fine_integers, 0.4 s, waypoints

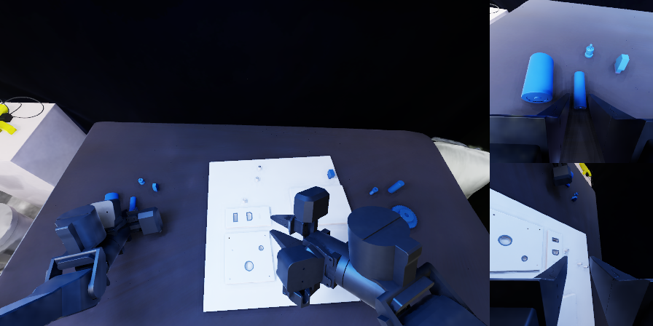R 305 -33 149, 56 64 -52, 68 0 73, 27. L 377 336 14, 77 17 -62, 22 -98 0, 23. Camera 186 22 548, 55 2 -84, 1 -100 -1
30451,-3294,14901,15708,21560,14826,2738,37699,33614,1412,-27285,-3074,-13233,2337

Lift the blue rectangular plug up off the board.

30455,-3301,14904,15708,21557,14826,2773,37502,32644,3956,-27684,-3617,-13068,3096
